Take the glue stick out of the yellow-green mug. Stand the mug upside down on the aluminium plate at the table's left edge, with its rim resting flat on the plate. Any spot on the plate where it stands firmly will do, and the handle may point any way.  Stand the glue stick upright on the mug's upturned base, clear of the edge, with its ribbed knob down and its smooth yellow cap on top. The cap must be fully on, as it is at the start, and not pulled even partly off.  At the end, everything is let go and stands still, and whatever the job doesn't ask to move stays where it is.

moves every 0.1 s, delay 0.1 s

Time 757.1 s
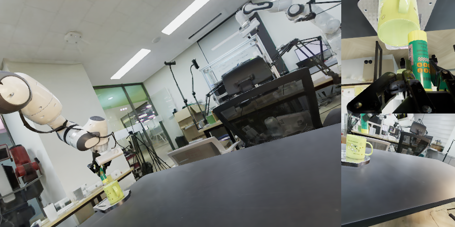C497 R375520494449571548429497429029e399431354

R505512525510504505490
R506507518507503502490
R507501512506503501490
R508502508504502499490
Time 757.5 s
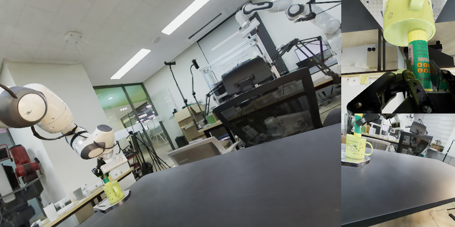C497 R374524499446566553428497431030e402438357

R507502506504502499490
R508502504503502499490
R508502504503502498490
R508502503503502498490
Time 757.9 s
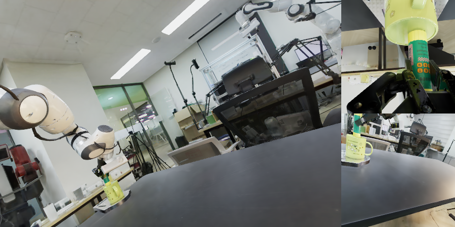C497 R374524499446565553428497431030e402439357

R508502503503502498490
R507502502503501499490
R505501501
R504501499
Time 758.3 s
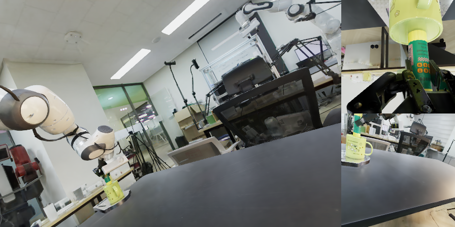C497 R375524501447564555427499431030e403439357

R503501499
R502501499
R501501499
R500501499
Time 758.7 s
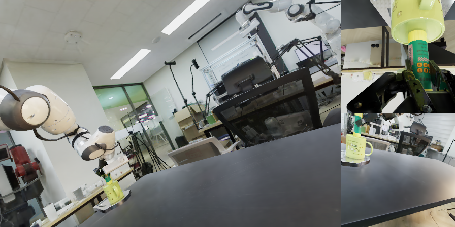C497 R376524501447564556427500432030e403440357

R500501498
R500501498
R500501498
R500501498
R500501498
R500501498
R500501498
R500501498499500500531
R500501498499500500531
R500501498499500500531
R500501499499500500530
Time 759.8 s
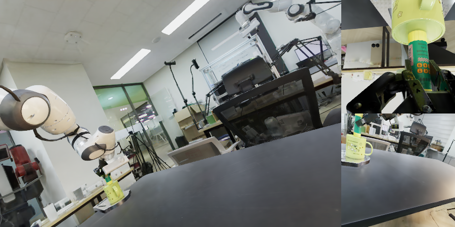C497 R376525500447564556427499432040e404440357

R501496500500500499520
R502491500500500499510
R505485496
R509480491
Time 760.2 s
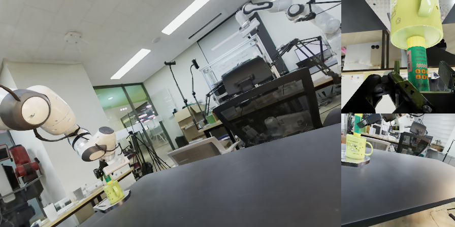C497 R377526500448564556427499432060e404439356

R517470482
R521462473
R522458468
R520457465
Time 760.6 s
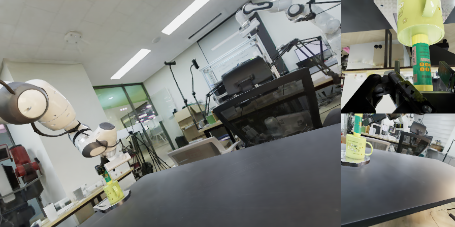C497 R384520496449564558425501433060e406434352

R512464468
R505471473499497501500
R497480480499497501500
R492486487499497501500
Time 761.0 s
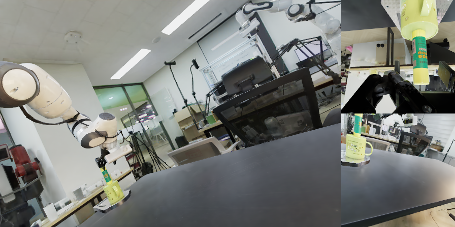C497 R390513490450564558425501434060e409427347

R491489491499497502500
R491489494499498502500
R493488495
R494487496
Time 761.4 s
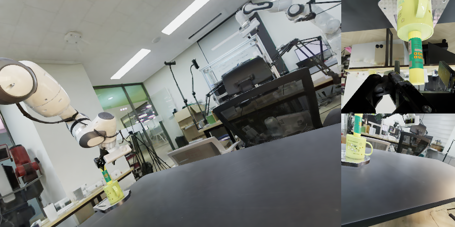C497 R389513489449565557426501433060e409426345

R495488497
R497491497
R498496498
hold
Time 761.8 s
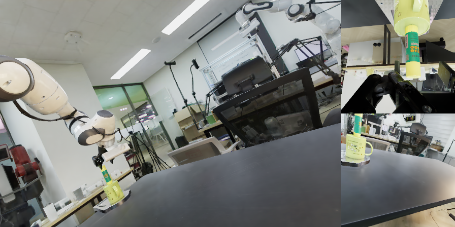C497 R388510488448564556427500432060e408424344

R500502500
R500502501
R500501501
R500501502
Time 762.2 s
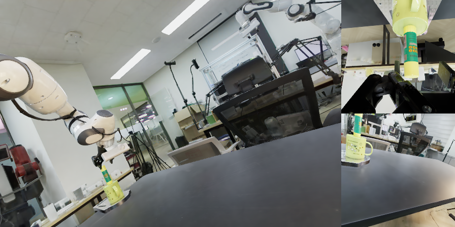C497 R388510487448564556427500432060e408424344

R500501502
R500501502
R500501502
R500501502
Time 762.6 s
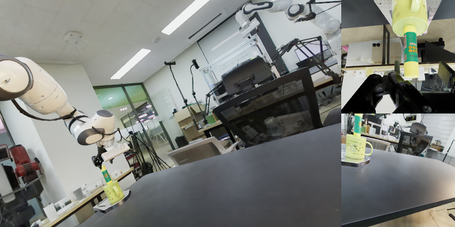C497 R388510487448564556427500432060e408424344

R500501502
R500501502
R500501502
R500501502
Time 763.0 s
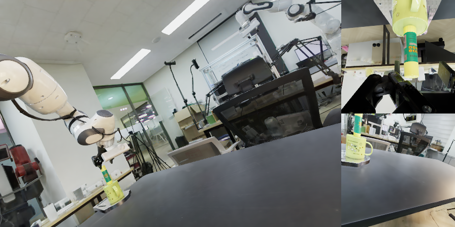C497 R388510487448564556427500432060e408424344

R500501502
R500501502
R501500502
R501500502
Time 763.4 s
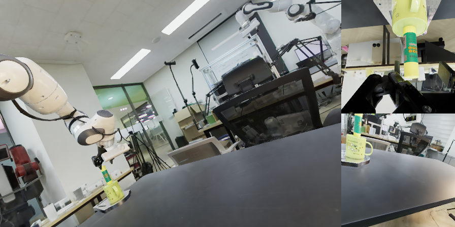C497 R388510487448564556427499432060e408424344

R501499502
R501499502
R501499502
done
